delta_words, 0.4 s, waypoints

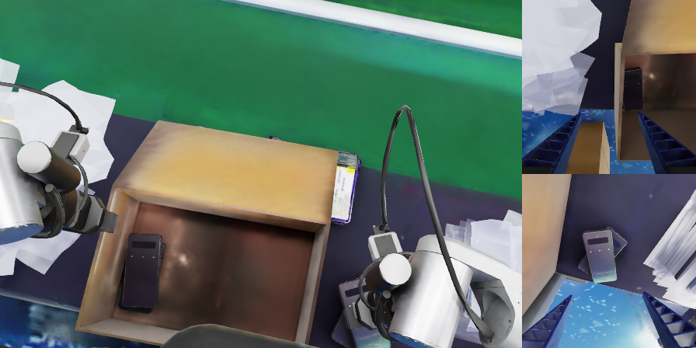R 205 863 -63, 2 100 -8, 98 0 18, 91. L -281 811 80, 0 100 -1, 98 0 -19, 76. Camera 1042, 0 98 19, 100 0 0

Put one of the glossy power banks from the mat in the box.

R left 7 down 31 near 35 tipnear 5 ccw 5 tipright 1 close 1 L left 6 down 4 near 30 tipnear 4 tipleft 1 open 1
